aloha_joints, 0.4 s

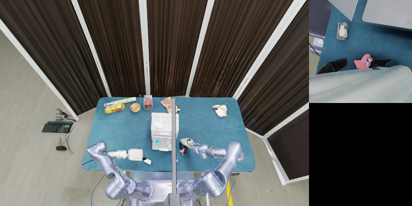R joints 42 -82 23 -101 6 36 -87, 319 -168 36, -45 33 -83, 89 26 -38, 51, tips -4 89 121, -14 131 140, -22 85 85, -38 77 76, -54 79 68. L joints -50 -87 33 -60 119 93 14, 243 161 107, 10 -27 -96, -13 -96 26, 46, tips -5 89 120, 8 127 142, 19 82 84, 31 76 70, 49 80 63. Camera -117 45 1411, 54 1 -84, 0 -100 -1
[-0.873, -1.514, 0.570, -1.050, 2.072, 1.616, 0.244, 0.45, -0.005, 0.089, 0.120, 0.008, 0.127, 0.142, 0.019, 0.082, 0.084, 0.031, 0.076, 0.070, 0.049, 0.080, 0.063, 0.737, -1.437, 0.410, -1.770, 0.099, 0.629, -1.515, 0.49, -0.004, 0.089, 0.121, -0.014, 0.131, 0.140, -0.022, 0.085, 0.085, -0.038, 0.077, 0.076, -0.054, 0.079, 0.068]

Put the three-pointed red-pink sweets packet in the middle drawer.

[-0.873, -1.514, 0.570, -1.050, 2.072, 1.616, 0.244, 0.50, -0.005, 0.089, 0.120, 0.008, 0.126, 0.142, 0.019, 0.082, 0.084, 0.031, 0.076, 0.070, 0.049, 0.080, 0.063, 0.685, -1.444, 0.383, -1.750, -0.168, 0.521, -1.614, 0.55, -0.004, 0.089, 0.121, -0.014, 0.131, 0.140, -0.022, 0.085, 0.085, -0.038, 0.077, 0.076, -0.054, 0.079, 0.068]
